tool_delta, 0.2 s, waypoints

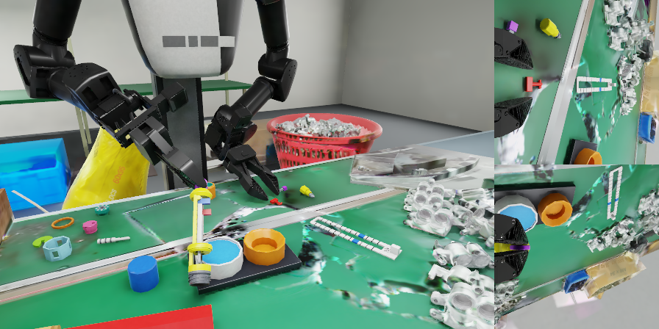R -85 218 494, 73 44 -52, 0 -77 -64, 6. L 57 347 715, 60 52 -61, -72 0 -70, 38. Camera 366, -1 34 94, 100 2 0

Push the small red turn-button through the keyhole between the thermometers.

R500499500500500500494 L495501508500501500501
